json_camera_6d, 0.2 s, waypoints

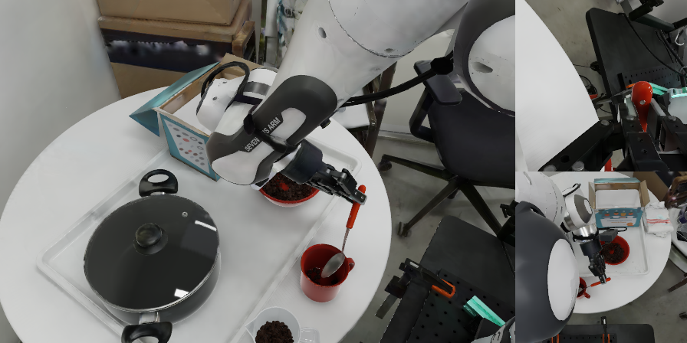R 189 51 758, 81 50 29, 36 -5 -93, 17. Camera 749, 0 -67 -74
{"arm": {"position": [0.189, 0.051, 0.758], "rotation": [0.452, -0.864, 0.221, 0.363, -0.047, -0.930], "gripper": 0.017}}

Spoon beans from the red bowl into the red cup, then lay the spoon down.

{"arm": {"position": [0.208, 0.040, 0.756], "rotation": [0.545, -0.806, 0.231, 0.455, 0.053, -0.889], "gripper": 0.000}}
